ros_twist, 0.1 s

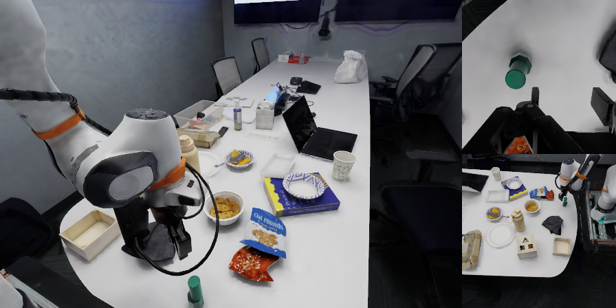R 283 -132 168, -3 0 -100, 53 85 -1, 58. Camera 27 -412 649, 76 37 -53, 41 -91 -4

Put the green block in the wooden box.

twist: {linear: {x: -0.052, y: -0.099, z: -0.049}, angular: {x: 0.00, y: 0.00, z: 0.11}}
gripper: {position: 0.057}
